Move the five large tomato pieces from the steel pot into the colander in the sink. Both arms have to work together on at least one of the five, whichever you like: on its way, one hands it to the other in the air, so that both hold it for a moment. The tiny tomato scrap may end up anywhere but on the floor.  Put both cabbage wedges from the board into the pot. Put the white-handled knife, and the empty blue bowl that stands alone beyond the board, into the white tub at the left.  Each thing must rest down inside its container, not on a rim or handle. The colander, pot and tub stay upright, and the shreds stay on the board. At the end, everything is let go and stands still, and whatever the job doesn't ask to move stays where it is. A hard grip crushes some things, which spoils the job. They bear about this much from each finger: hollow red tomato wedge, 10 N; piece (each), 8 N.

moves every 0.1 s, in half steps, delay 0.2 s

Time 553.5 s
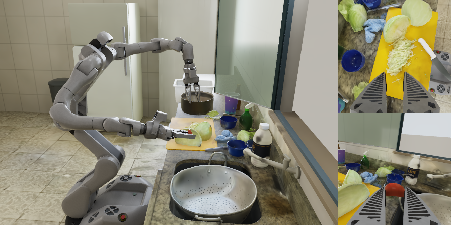C520 R532658591594528518521491403049e370637602 L543650715516597483402515489047e477555789

R503516472505516512500 L509492547519510490500e485450495
R503516468507518513500 L514488559519514490500
R502518464507520513500 L513492567521514490500
R503518466505518514500 L513494569519514492500
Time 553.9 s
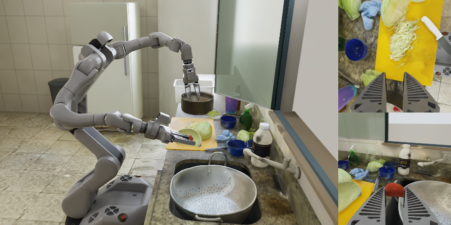C520 R533662584593536508509497400049e372637601 L544651727521598497402521499047e475547789

R501516466505518514500 L509498569518516494500
R503514466505518514500 L509498571516516494500
R502508478503512510500 L507496546510512495500e479472512
R502510478503512510500 L507498546508512497500e478474516
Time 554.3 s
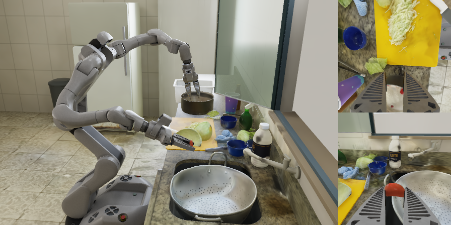C520 R532666578590544499498501400049e375638601 L545652740524597507403523510047e472543791

R499516472503516512500 L514494557508516495500
R499516466503518514500 L509500569510518497500
R500512482503512510500 L505502546506512497500
R498512480503512508500 L504504544504512500500
